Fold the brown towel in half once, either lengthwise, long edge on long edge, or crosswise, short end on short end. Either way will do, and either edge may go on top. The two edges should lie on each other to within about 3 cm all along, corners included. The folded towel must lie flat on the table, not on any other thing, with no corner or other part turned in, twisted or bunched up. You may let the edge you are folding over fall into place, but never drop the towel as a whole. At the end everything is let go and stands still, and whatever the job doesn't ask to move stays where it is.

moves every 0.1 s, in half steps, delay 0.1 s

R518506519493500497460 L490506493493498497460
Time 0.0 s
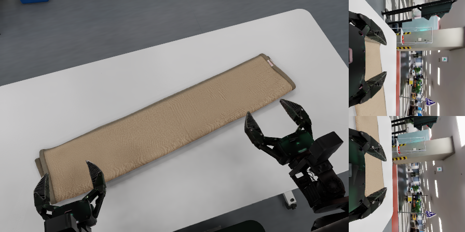C564 R550673345460507591591506540092e594647204 L430680309468512594595500532092e484649171

R537512540484498491460 L480512487485496494460
R559510565480496485460e582506567 L468512479478494490460e455492474
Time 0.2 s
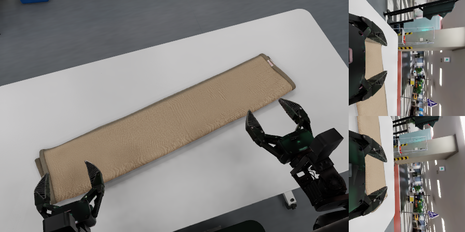C564 R554676348459515590591507540070e598648208 L428682307467518593594499533073e482649170

R571514577477496483468e599502592 L463516475474494489465e436492472
R575518583476496481483 L468516477473496492481
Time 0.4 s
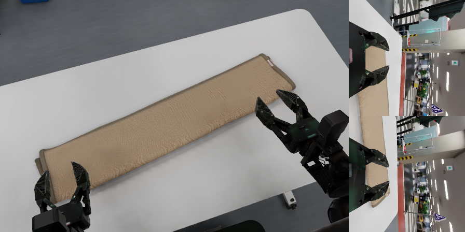C564 R561679356459526587591506541047e606648216 L424685305466529590593498536048e478648168

R573520582473496482491 L465522476472494490490
R573528582473496482500 L463520479472494490500e442502507
